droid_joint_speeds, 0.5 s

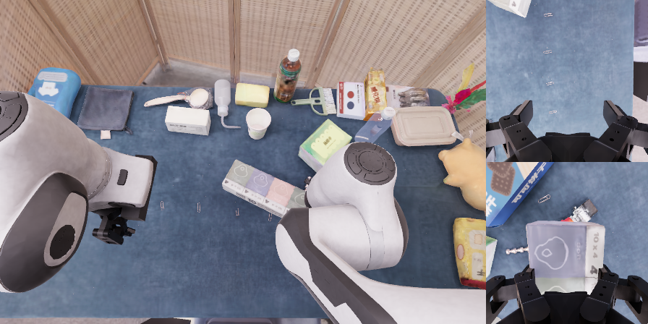R joints 1 -3 14 -150 3 147 78, 418 -136 137, 0 2 -100, -94 35 1, 63. L joints -1 -33 -1 -154 -4 121 44, 356 229 279, -1 -5 -100, -100 -2 1, 85. Camera 261 20 819, 36 2 -93, 11 -99 2

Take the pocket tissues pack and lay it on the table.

[0.10, 0.22, 0.07, 0.26, -0.10, -0.05, -0.12, 0.37, -0.08, 0.37, -0.01, 0.13, -0.18, 0.29, 0.00, 0.00]
